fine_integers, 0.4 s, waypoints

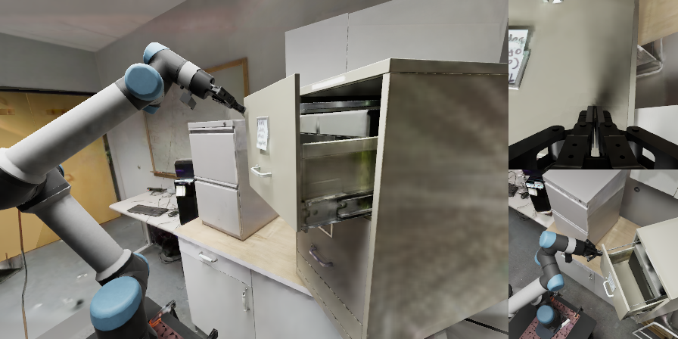R 376 -178 711, 49 -67 -56, 75 65 -12, 1. Camera -163 -590 669, 80 55 -23, 55 -83 -6
37635,-17756,71131,8609,20600,-6160,129

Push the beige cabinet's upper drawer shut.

39925,-19632,71229,8586,20580,-6158,29
